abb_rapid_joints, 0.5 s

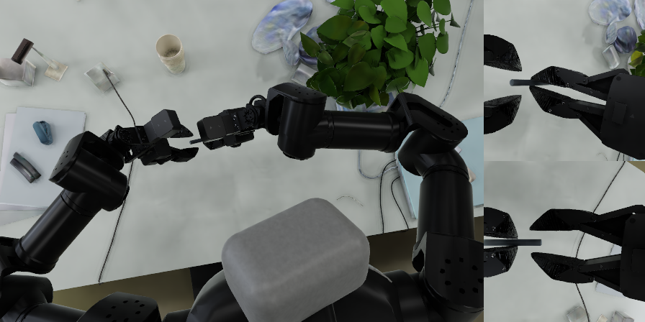R joints -62 -28 74 -116 -26 59 35, 396 101 175, 9 58 -81, 98 10 18, 9. L joints -29 60 -34 -130 25 58 -50, 390 135 186, 12 -58 -81, -98 -21 0, 33. Camera 156 48 1130, 17 -3 -98, -18 -98 0
T_ROB_R: MoveAbsJ [-62.2,-28.1,74.0,-115.6,-25.6,58.8,35.0], vmax, fine, tool0;
T_ROB_R: g_MoveTo 9.1;
T_ROB_L: MoveAbsJ [-28.8,60.2,-34.4,-129.7,25.1,57.8,-50.1], vmax, fine, tool0;
T_ROB_L: g_MoveTo 33.3;

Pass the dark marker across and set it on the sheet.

T_ROB_R: g_MoveTo 0.0;
T_ROB_L: MoveAbsJ [-29.0,60.0,-34.7,-129.6,24.8,57.9,-50.1], vmax, fine, tool0;
T_ROB_L: g_MoveTo 0.0;
